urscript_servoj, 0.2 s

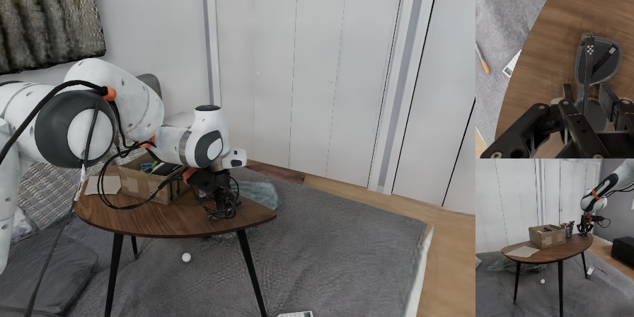R joints -5 26 1 -103 -4 136 19, 685 -60 21, 14 -5 -99, 34 94 1, 34. Camera -92 -462 584, 83 38 -40, 41 -91 -1
servoj([-0.0943, 0.4566, 0.0142, -1.7980, -0.0700, 2.3720, 0.3315])
rq_move(157)

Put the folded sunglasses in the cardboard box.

servoj([-0.0821, 0.4654, 0.0022, -1.7827, -0.0842, 2.3607, 0.3660])
rq_move(167)
